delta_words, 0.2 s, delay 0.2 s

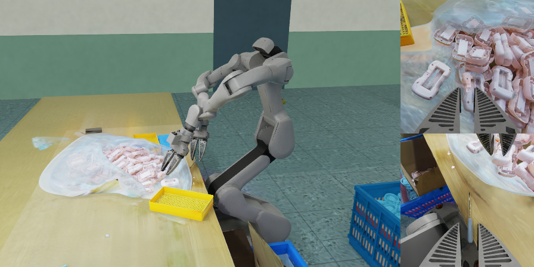R -22 819 1843, -14 88 -45, -95 0 30, 36. L -174 805 1657, -48 86 -17, -68 -25 69, 29. Camera 839, 0 34 94, 100 0 0

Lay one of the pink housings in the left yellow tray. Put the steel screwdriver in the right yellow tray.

R left 3 up 1 tipaway 0 close 1 L down 1 away 2 tipaway 0 close 1
